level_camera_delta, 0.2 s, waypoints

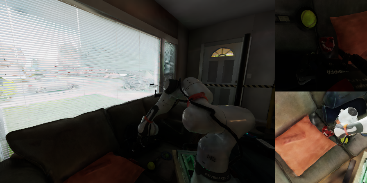R -11 711 887, -28 95 -12, -72 -29 -63, 88. Camera 833, 0 17 99, 100 1 0

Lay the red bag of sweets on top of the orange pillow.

R487508499497501503499
